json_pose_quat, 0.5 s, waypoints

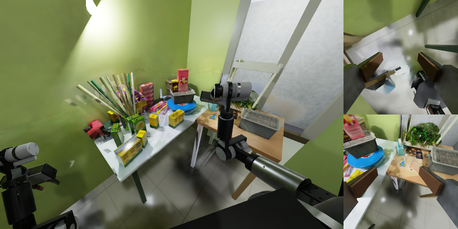R 666 -426 311, 66 -49 -57, -60 -80 0, 74. L 549 559 -8, 14 2 -99, 17 -99 0, 62. Base. Head -14 34. Camera 128 -12 643, 80 -20 -57, -25 -97 0
{"right": {"position": [0.666, -0.426, 0.311], "rotation": [0.146, 0.841, -0.279, 0.440], "gripper": 0.074}, "left": {"position": [0.549, 0.559, -0.008], "rotation": [0.006, -0.994, -0.085, -0.070], "gripper": 0.062}, "base": [0.000, 0.000, 0.000], "head": [-0.248, 0.599]}

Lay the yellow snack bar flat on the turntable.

{"right": {"rotation": [0.146, 0.841, -0.280, 0.440]}, "left": {"gripper": 0.061}, "base": [0.024, -0.006, 0.031], "head": [-0.248, 0.597]}
